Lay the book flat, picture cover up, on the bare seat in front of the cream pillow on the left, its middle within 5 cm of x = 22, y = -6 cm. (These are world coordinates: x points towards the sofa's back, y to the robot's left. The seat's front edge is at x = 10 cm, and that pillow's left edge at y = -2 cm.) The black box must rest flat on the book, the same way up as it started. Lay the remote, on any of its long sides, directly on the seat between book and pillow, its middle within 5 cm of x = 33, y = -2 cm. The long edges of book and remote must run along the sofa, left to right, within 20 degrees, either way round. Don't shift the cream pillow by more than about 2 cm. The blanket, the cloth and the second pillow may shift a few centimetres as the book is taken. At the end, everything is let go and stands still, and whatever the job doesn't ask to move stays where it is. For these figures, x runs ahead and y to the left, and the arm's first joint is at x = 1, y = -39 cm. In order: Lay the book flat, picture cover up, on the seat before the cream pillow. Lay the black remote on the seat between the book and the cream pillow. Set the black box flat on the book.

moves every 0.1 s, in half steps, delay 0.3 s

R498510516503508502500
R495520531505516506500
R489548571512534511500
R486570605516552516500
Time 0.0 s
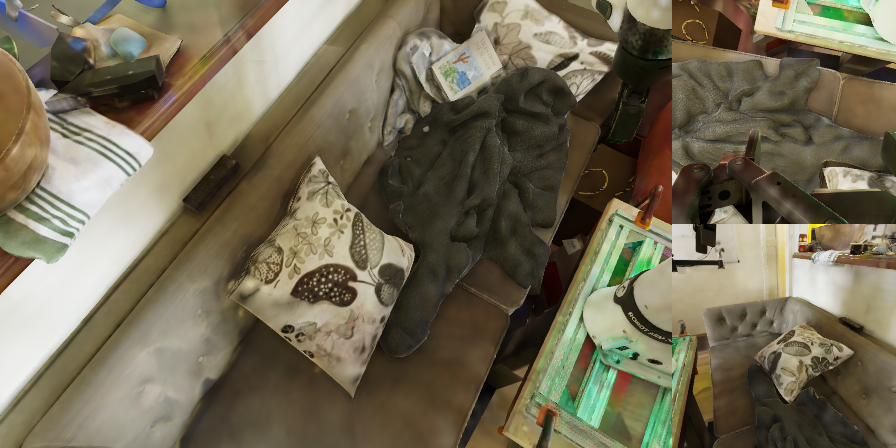C563 R611642363529596503462514408087e675569277

R485590634520564520500
R487600651522572518500
R485604657523576519500
R484604659523578519500
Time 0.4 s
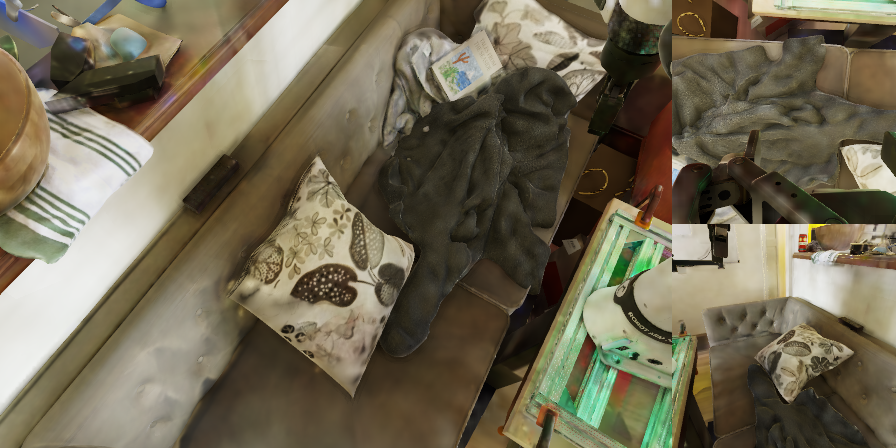C563 R608649374520598505443516419087e669565280

R483604660523578519500
R483602663523578519500
R481600666523576519500
R480600668522576521500
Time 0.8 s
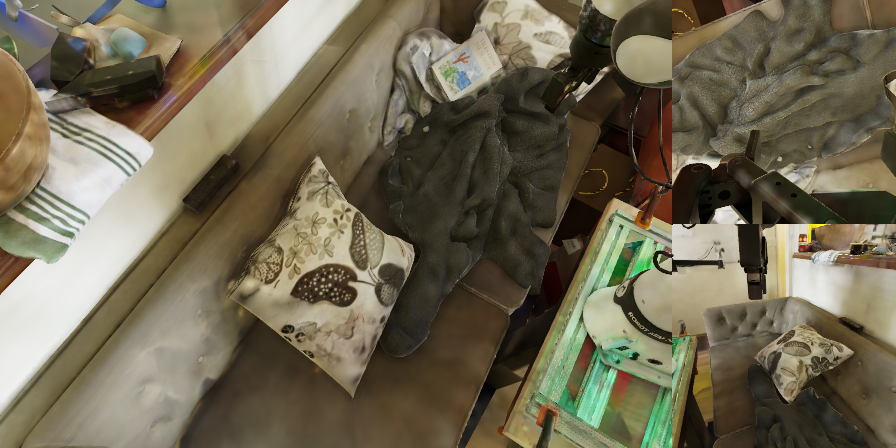C563 R605665396509599512415514449087e656558292

R479602670522578521500
R478604671521578522500
R475606672521578522500
R475608674522578524500
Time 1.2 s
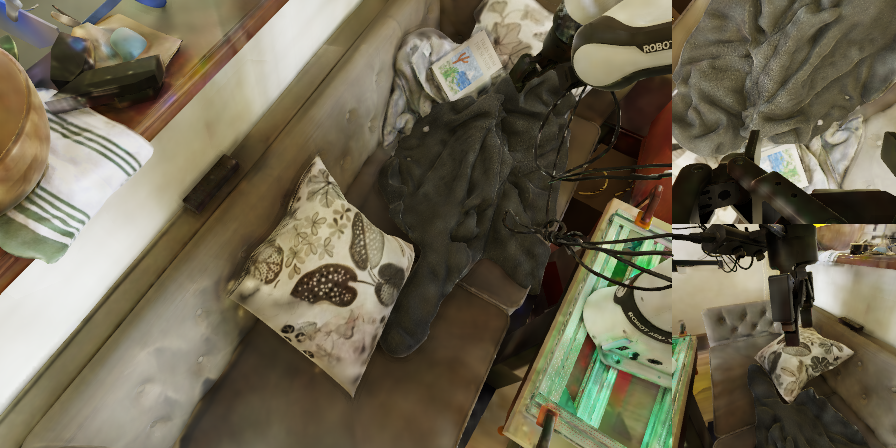C563 R602679418504597522401507486087e641556312

R474608676522578524500
R473610678524578525500
R473610678524578525500
R470608678527576524500
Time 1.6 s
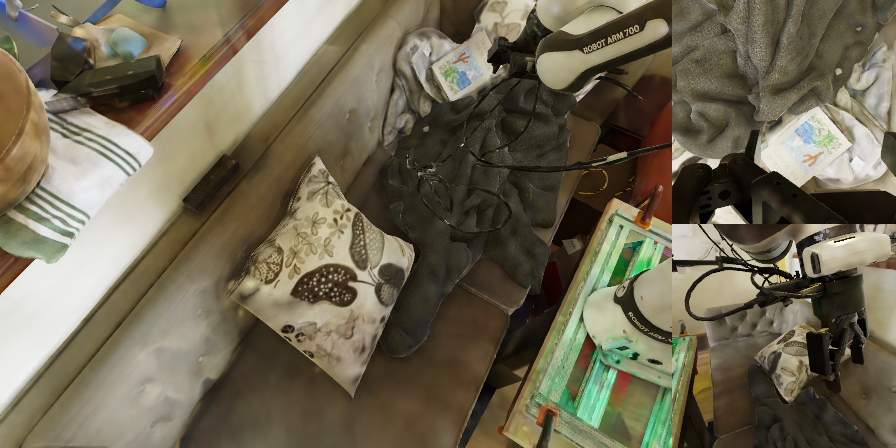C563 R599693441502595532403494525087e627562334

R469608677525574523500
R469606677526570522500
R474598669523556516500
R479592660519544511500
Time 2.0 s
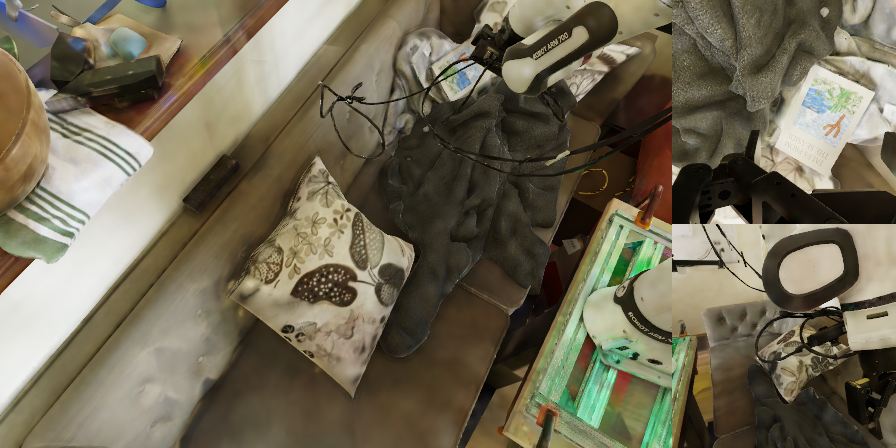C563 R596709463504591541422477558087e613577353

R485580644514526508500
R490570631509516504500
R496554605505508504500
R498542582500506503500
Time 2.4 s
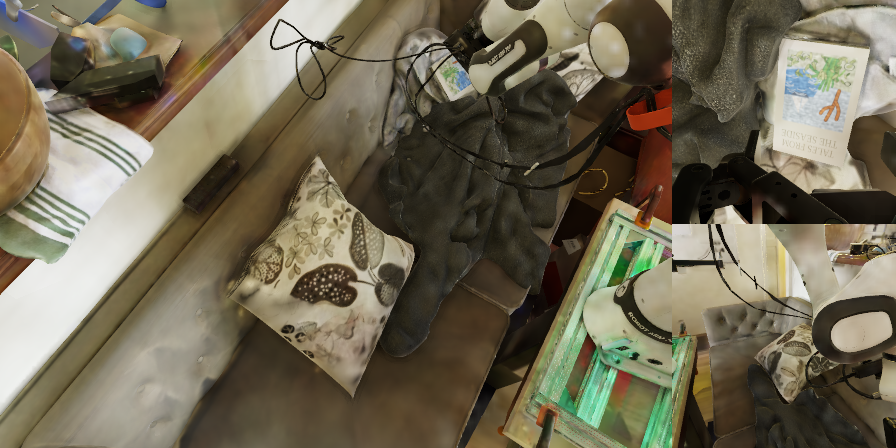C563 R593722483508588547440466573087e603595365

R496526556
R494512535
R492504521
R492502511
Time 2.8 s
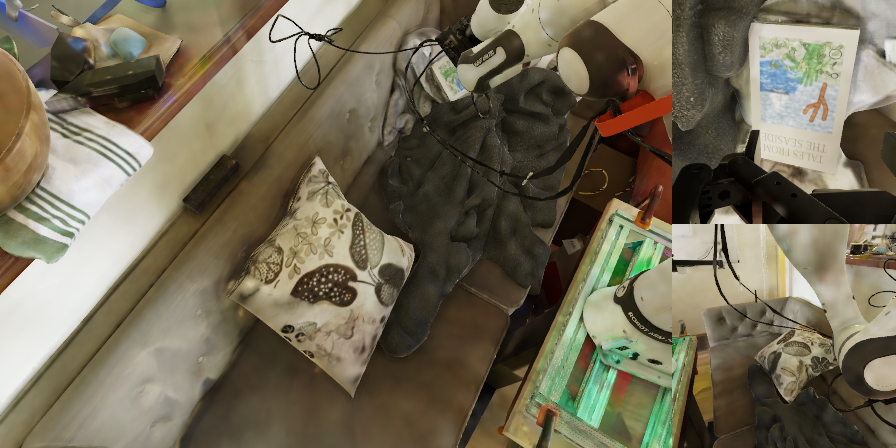C563 R594729495509586550442464573087e603607372

R494502508
R495502506
R497502508
R499502504
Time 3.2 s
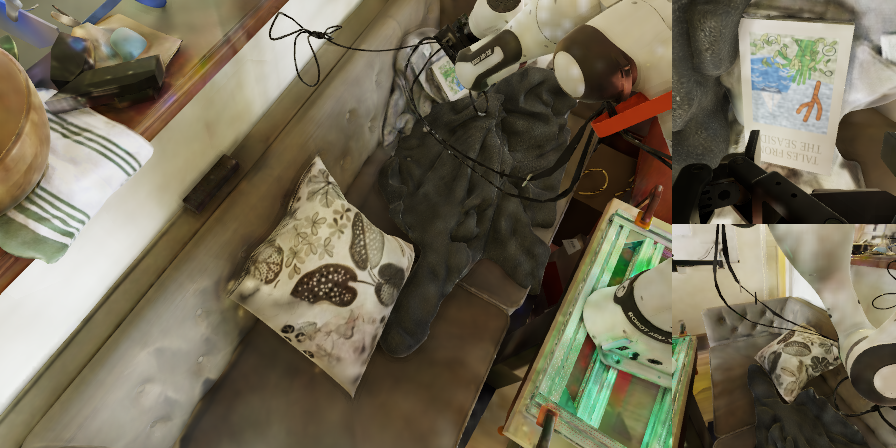C563 R593730497509586550442464573087e603610373

R500502503
hold
hold
hold
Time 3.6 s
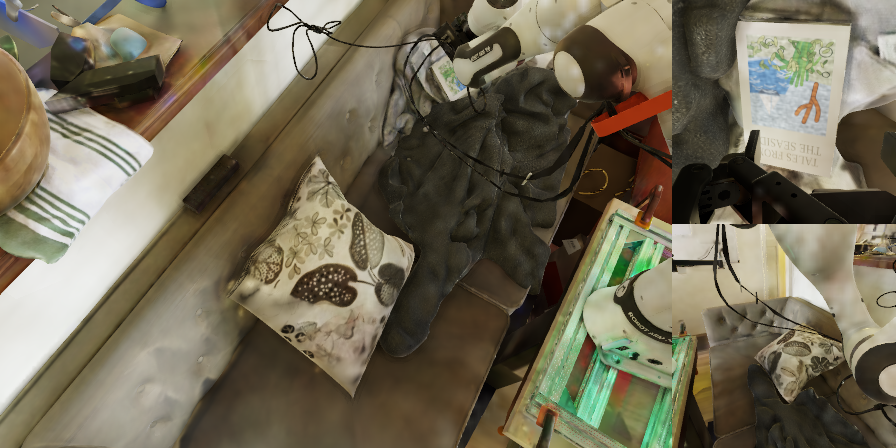C563 R593730498509587549443464574087e603611373

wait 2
R498512506498500499500
R497526515497500498500
R491560536492498494500
R489588553489496492500
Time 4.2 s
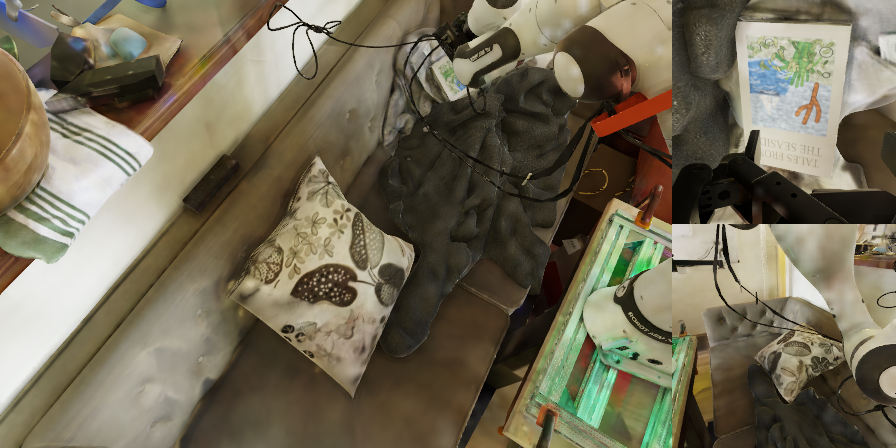C563 R593730498509587548443465574087e604612374

R488604565490496493500
R489608573493494493500
R494596567496494495500
R496582561500494497500
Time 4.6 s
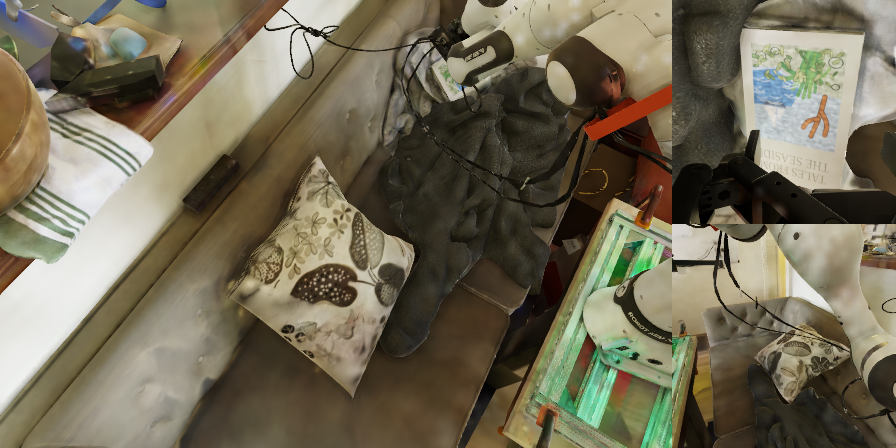C563 R592739501512590542443472577087e605622377

R494558550503494500500
R494538540504494501500
R492520529504496501500
R490506520
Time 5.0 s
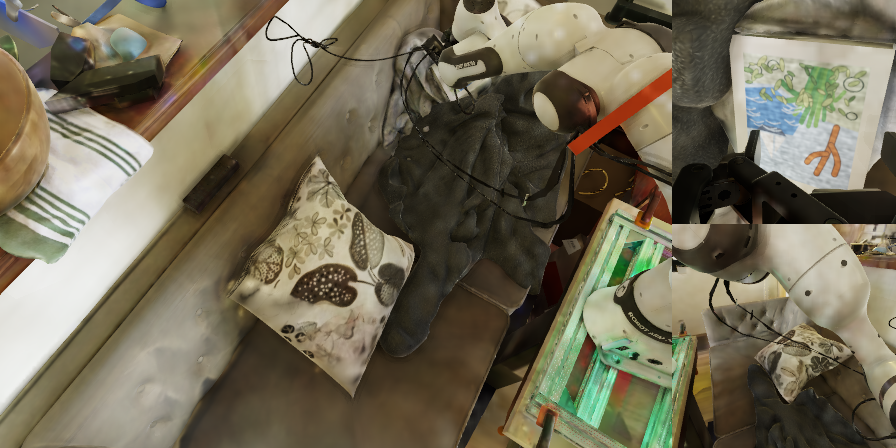C563 R593752507514591539442475578087e608639380

R491500513
R491498509
R495498506
R496500505
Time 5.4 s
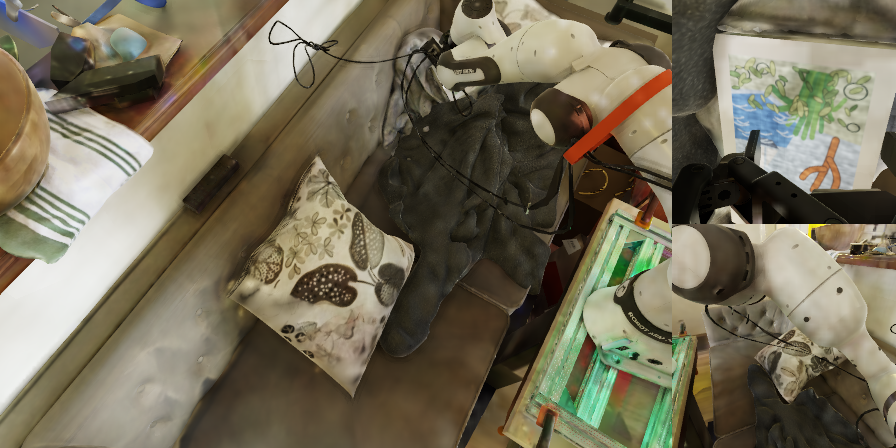C563 R592755510513591540442474577087e611647380

hold
hold
hold
hold
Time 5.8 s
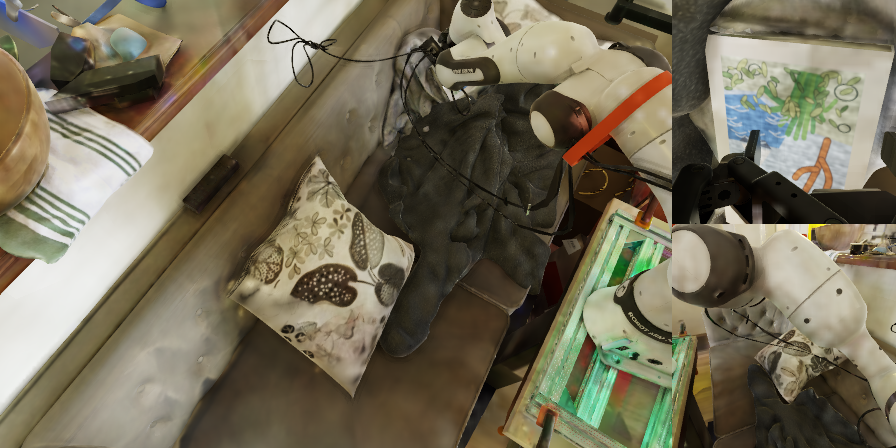C563 R591755511512590541441473577087e611648380

R503504502
R504510505
R504508505
R504510501
